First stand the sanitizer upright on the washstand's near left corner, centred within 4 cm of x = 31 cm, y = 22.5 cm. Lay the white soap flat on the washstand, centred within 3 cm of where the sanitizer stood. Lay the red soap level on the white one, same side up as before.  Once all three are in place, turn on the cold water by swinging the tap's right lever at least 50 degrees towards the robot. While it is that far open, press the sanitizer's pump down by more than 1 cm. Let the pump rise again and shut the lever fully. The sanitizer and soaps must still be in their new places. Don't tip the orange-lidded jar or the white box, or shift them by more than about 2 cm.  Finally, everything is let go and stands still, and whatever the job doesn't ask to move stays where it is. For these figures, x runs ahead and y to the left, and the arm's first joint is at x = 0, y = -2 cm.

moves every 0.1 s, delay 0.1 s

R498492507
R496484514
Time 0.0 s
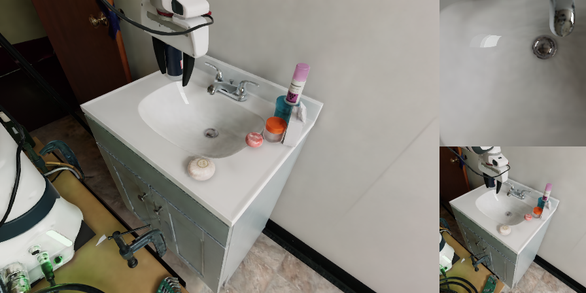C545 R473577392495600502575505435080e414458305

R493471529
R489459542499500499500
R487458548
R488463549
R490472546497500500500
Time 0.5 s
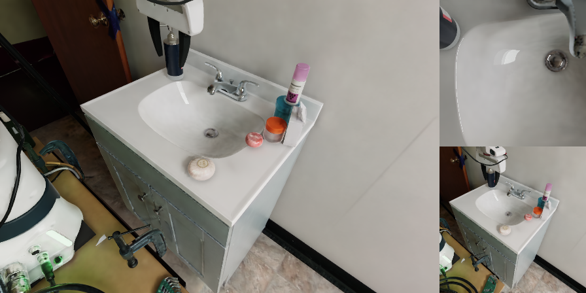C545 R470567403497600504576505436080e414458306

R492482546497500500500
R493488548496500500500
R493492548496500500500
R493494550496500499500
R492494551497500499500
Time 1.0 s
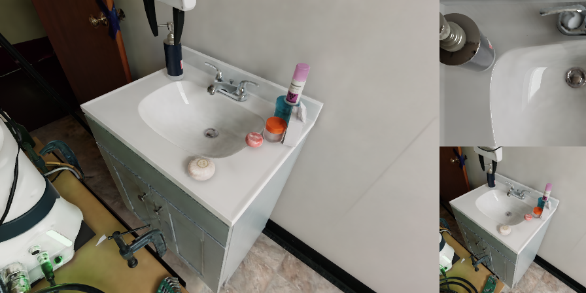C545 R465561419498600503577504437080e417458314

R492494550497501499500
R492493548497501499500
R494492544497501500500
R496492539497501500500
R498492533497501500500
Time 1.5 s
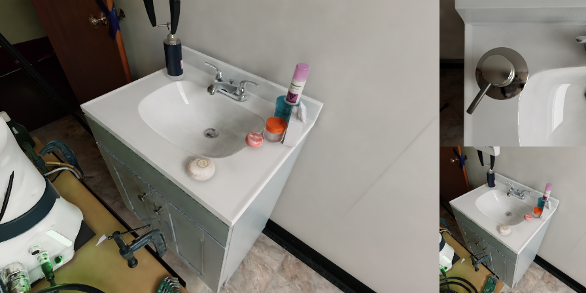C545 R461560435499600503578503438080e423461324

R499493527497501499500
R499493523497501499500
R499493519497501499500
R499493516497501499500
R499493514
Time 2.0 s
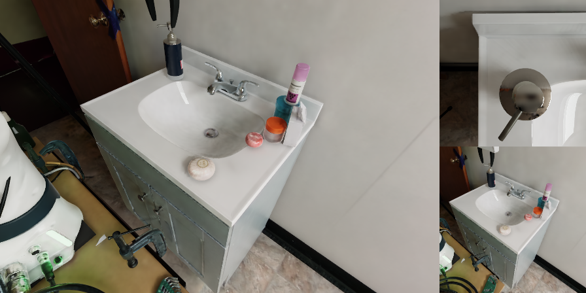C545 R459558444499600502578502438080e426463331

R499494512
R499494512
R499494511
R500495508
R501495506
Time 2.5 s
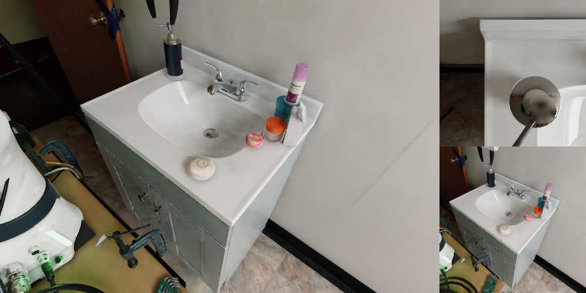C545 R459558448500600502578501438080e427464334

R502496503
R502496502
R501496502
R501496502
R501496502
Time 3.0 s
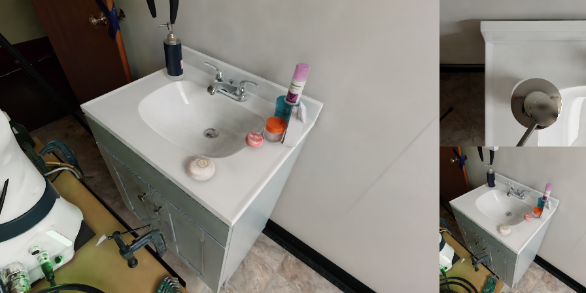C545 R459557448500600501578501438080e427465334

R500498502
hold
hold
hold
hold
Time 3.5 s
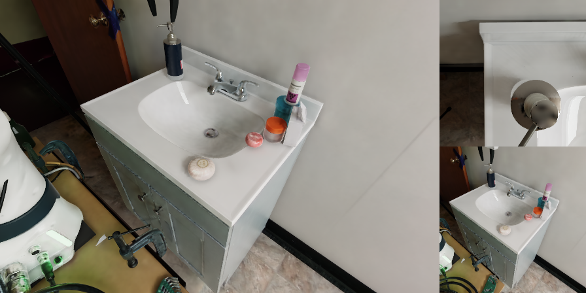C545 R459557449500600500578500437080e428466336

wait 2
R503506505
R506513512
R509526518
R511537523
R511539524
R509541520
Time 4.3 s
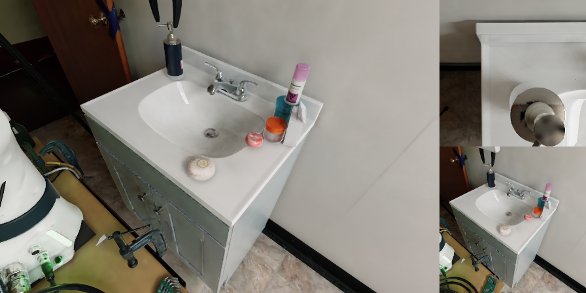C545 R461563451500600498578498437080e430468340

R506538515
R505533511
R504527508503500499500
R503522506503500499500
R503514504503500499500
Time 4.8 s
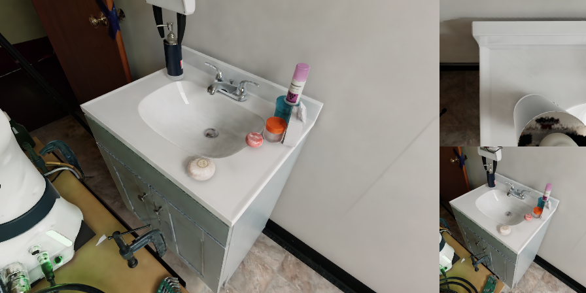C545 R462576455499600497578499437080e434473346

R503512503503500499500
R503511502503500499500
R503511502503500499500
R503513501503500498500
R503513501503500498500
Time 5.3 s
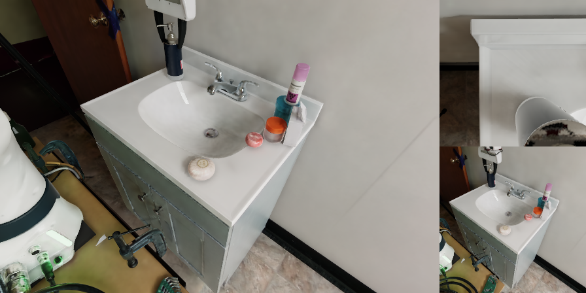C545 R462580456499600497578499437080e435474348

R502514501503500498500
R502511500503500499500
R502508500503500499500
R502505499503500499500
R502503499503500499500
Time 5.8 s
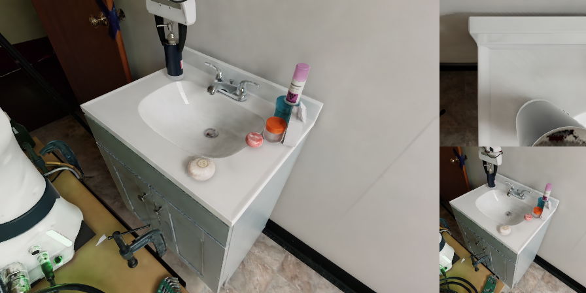C545 R462583456499600497578499437080e436475349

R502503499503500499500
R502503499503500499500
R501502498
R500501498
R499498497
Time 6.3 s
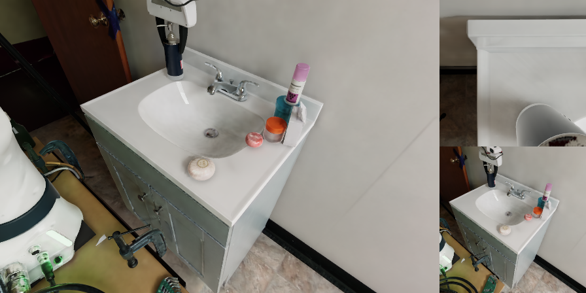C545 R463585456499600499578500437080e436475349

R499496497
R499496498
R499497499
hold
hold
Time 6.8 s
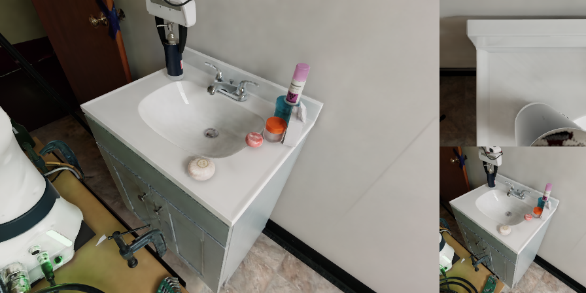C545 R463584456500600499578499437080e435474348

hold
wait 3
R500501501500500500460
R500501501500500500460
R500501501500500500460
R500501501500500500460
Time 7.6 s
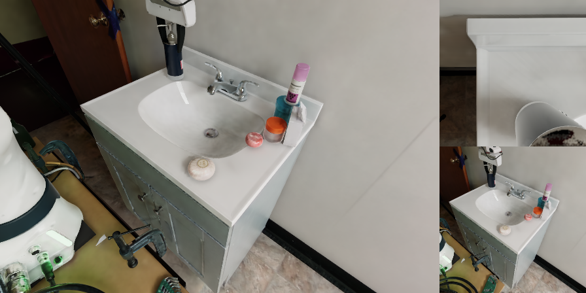C545 R462584456500600499578500437063e435474348

R500501501500500500460
R500501501500500500460
R500488500
R499476499
R489473488
R479472477
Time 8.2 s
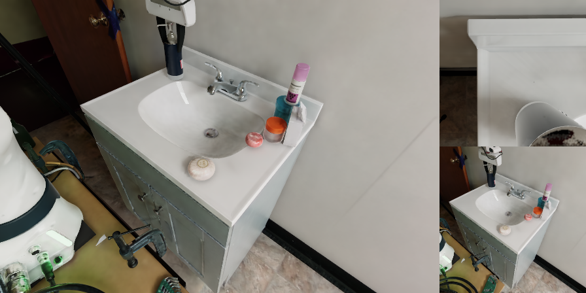C545 R462583456500600500578500437063e434473347

R470475464
R475481466
R473485462
R472488460
R469491458
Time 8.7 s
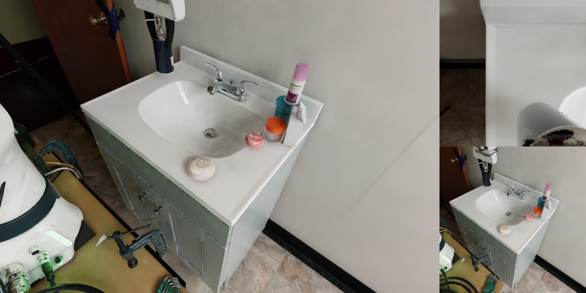C545 R454578448499600499578500438063e429468340

R474491465
R473491465
R472491464502502498490
R469491461502502498490
R475491467502502498490
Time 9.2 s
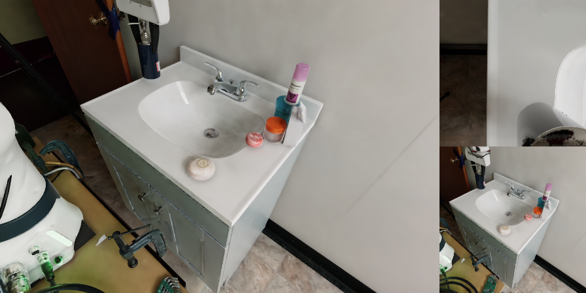C545 R443578436498600498579500439063e423463331

R474491465502502498490
R473491464502502498490
R470492461502502498490
R476492468502502498490
R475492467502502497490
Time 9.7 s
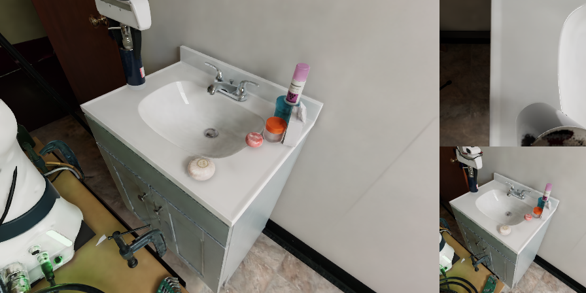C545 R433577424498600498579501439063e417459320

R474492466502503497490
R471493463502503498490
R476493469502502498490
R478495470502502497490
R480498472502502497490
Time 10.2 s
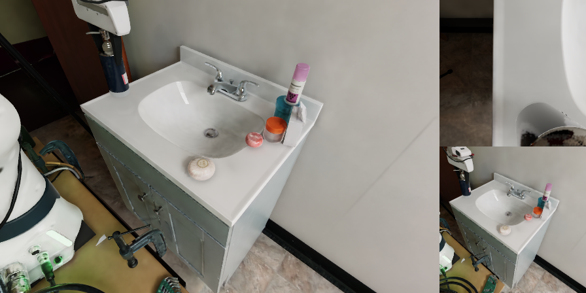C545 R423577413498600498579501439063e410458309

R480500474502502497490
R482500477502502497490
R487499482502502497490
R492501488502502498490
R497503494502503498490
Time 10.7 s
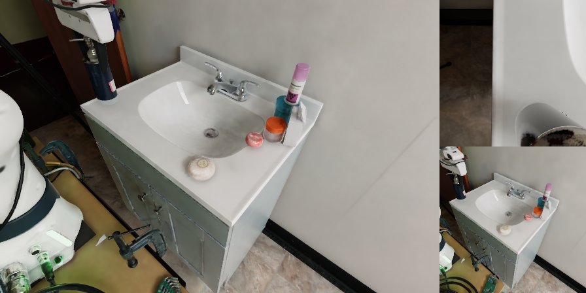C545 R416579404498600498579500439063e407458301

R499505497502503498490
R500506499502502498490
R499506501501502498490
R498507501
R498507502
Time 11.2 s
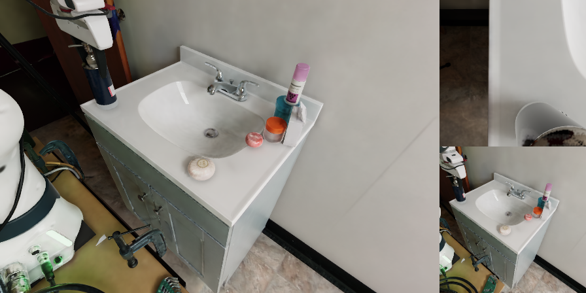C545 R415582402499600499579500439063e406458300

R499505503
R499503504
R500501504
R500501504
R500501504
R500501504
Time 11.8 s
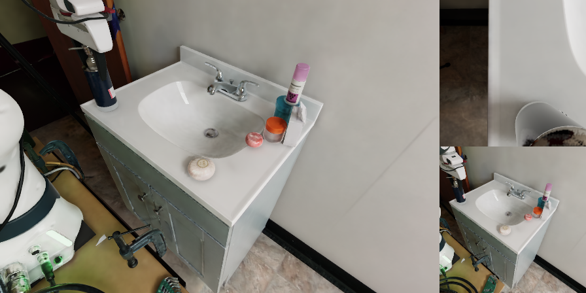C545 R415583402499600499579500438063e406458301

R500500503
R501500502
R502500502
R502500502
R502500501
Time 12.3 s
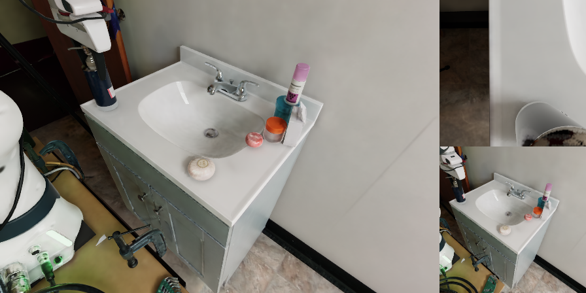C545 R414584403500600500578500437063e406458301

R502500501
R502500501
hold
hold
hold
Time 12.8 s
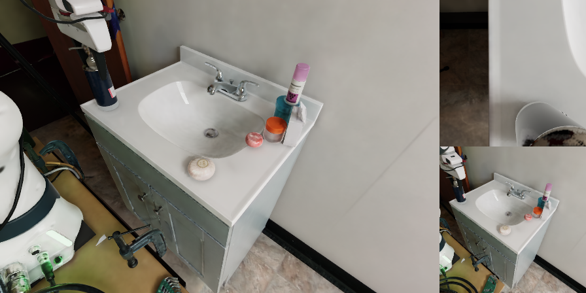C545 R415584403500600500578500437063e406458302

hold
hold
R499500499500500500518
R499499499500500500518
R499486499500500500514
R499473499
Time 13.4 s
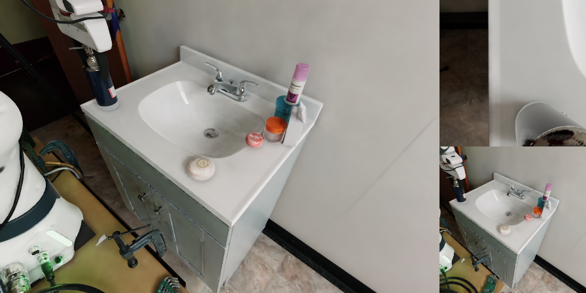C545 R415584403500600500578500437079e406458301

R499450499
R500430495
R506419488
R510417480
R518444469
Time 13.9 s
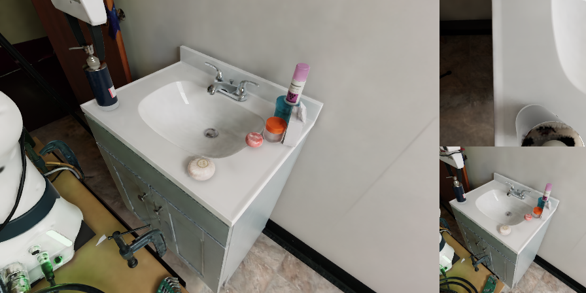C545 R417566405501600500577499436079e403459294

R524472462500497501500
R529496457499497502500
R523506462498497502500
R523512460498497502500
R524513460499496501500
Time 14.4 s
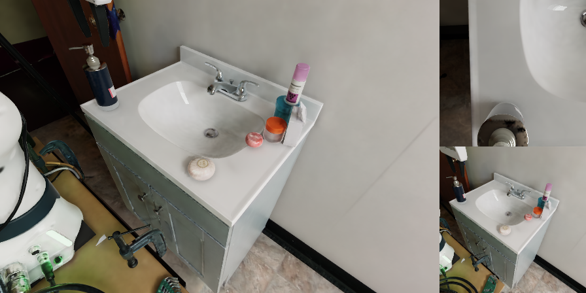C545 R427557397501600500576499435079e400461282

R527513457500496501500
R522510463501497501500
R522511464501497501500
R523512464502496501500
R527514462502496501500
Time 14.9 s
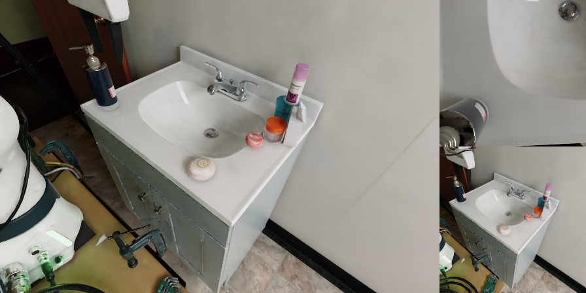C545 R437562385501600498576498435079e399463277

R521512469502496501500
R522513469503497501500
R523514469503497500500
R527516466503496500500
R521513471503496501500
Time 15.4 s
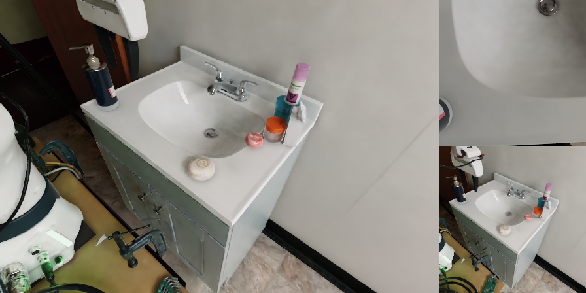C545 R448566375501600497576497435079e396465274

R521514470503496501500
R522514470503496501500
R525516467503497501500
R519514473503497501500
R520514472503497501500
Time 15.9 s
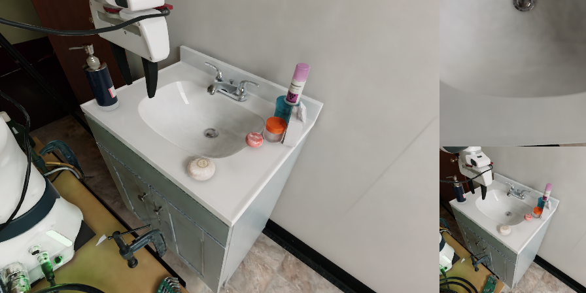C545 R459571364501600497576498435079e394466272

R521515472503496501500
R525517469503496501500
R519515474503496501500
R519516474503496501500
R521517474503496501500
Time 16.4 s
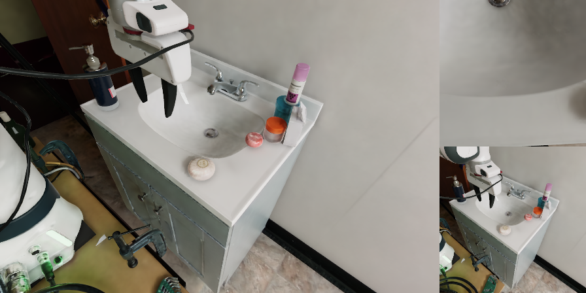C545 R469575353501600498576498435079e393466273

R525519471502496501500
R520517477502496501500
R521518476502497501500
R520517477502496501500
R520517477502496502500
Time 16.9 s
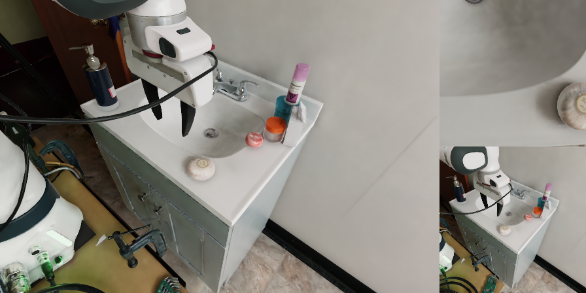C545 R479580343501600498576498435079e393465277

R518515480502496502500
R514512485502497501500
R512509489501497501500
R511507492501497501500
R510506493501496501500
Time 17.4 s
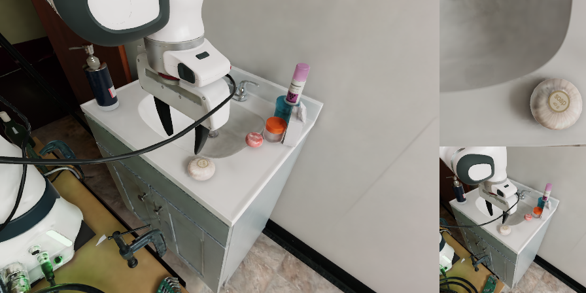C545 R486584336501600498576498435079e397463280

R509505494502496501500
R508505494502496501500
R507505494502497501500
R507504494502497501500
R506504495501497501500
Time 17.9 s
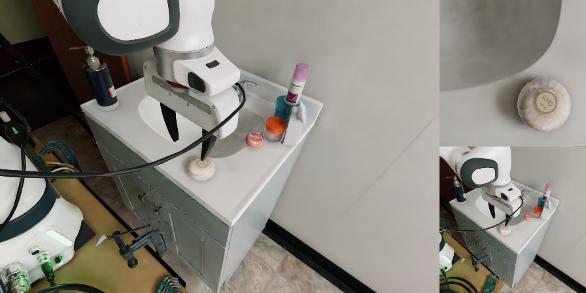C545 R489586333500600499576499435079e399462282

R504503498501497500500
R502502500501496500500e504500496
R500502501502496500500e503501494
R499501502502497501500
R498501504503497501500
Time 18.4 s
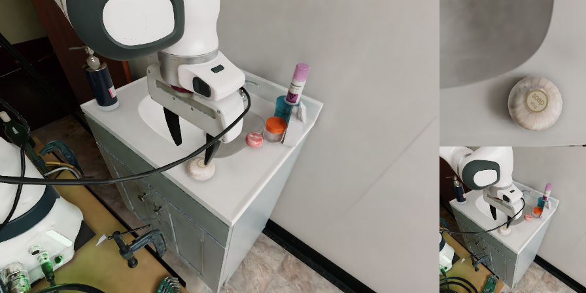C545 R491587331501600498576498435079e401461283

R498500504502497501500
R498500504
R498499503
R499499502
hold
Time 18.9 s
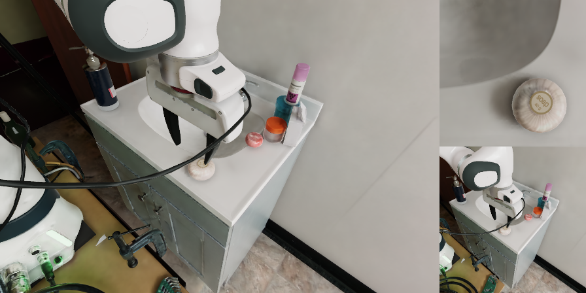C545 R490587332500600499578500438079e402461282

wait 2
R502505505
R505512510
R509525515
R512536517
R511537514
R509539508497501501500
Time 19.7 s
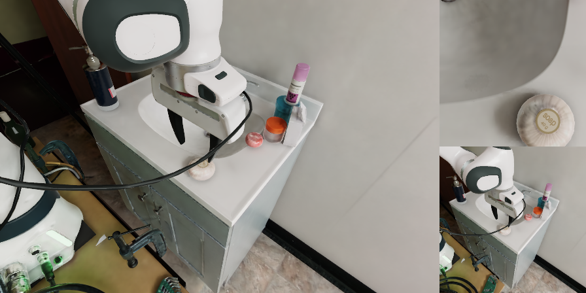C545 R492591337501600502578500438079e408460285

R507536504497501501500
R505533501
R504529500
R503524500
R503518500
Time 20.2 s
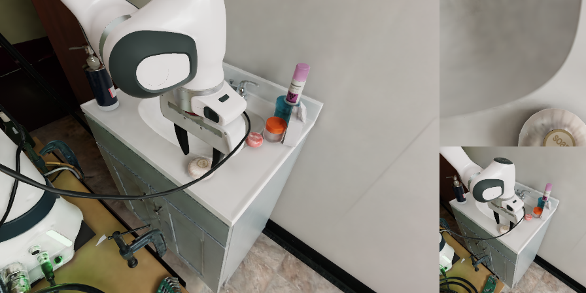C545 R494603338501600501578500437079e420458296

R502515500
R502513500
R501513500
R501514500
R501514500
